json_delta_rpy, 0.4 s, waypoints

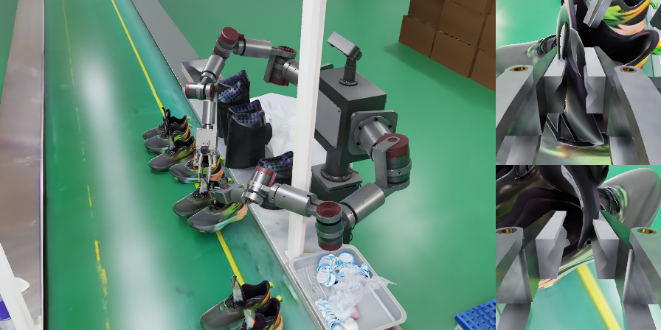R 509 -75 164, 25 45 -86, 87 -49 0, 18. L 499 34 181, 12 -86 -50, -98 -18 8, 11. Camera 874 1405 1267, -29 -77 -56, -94 35 0

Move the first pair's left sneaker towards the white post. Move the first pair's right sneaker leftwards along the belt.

{"right": {"position": {"x": -0.7, "y": 0.6, "z": 9.9}, "rotation": {"roll": 0.4, "pitch": -0.2, "yaw": -0.2}, "grip": 0.00}, "left": {"position": {"x": 0.5, "y": 0.3, "z": 9.9}, "rotation": {"roll": -0.2, "pitch": -0.3, "yaw": 0.1}, "grip": 0.00}}
